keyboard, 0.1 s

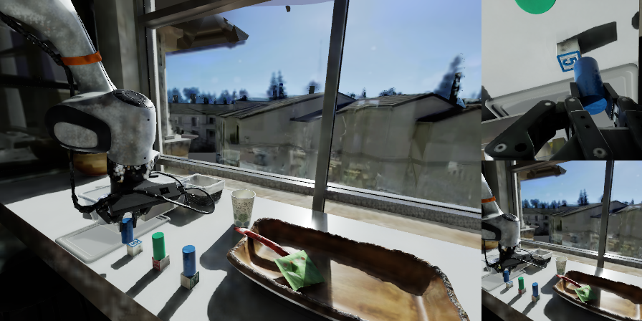R -295 294 505, -27 92 27, -75 -2 -67, 30. Camera 389, 1 22 98, 100 -2 0

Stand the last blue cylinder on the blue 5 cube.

> f2 x30
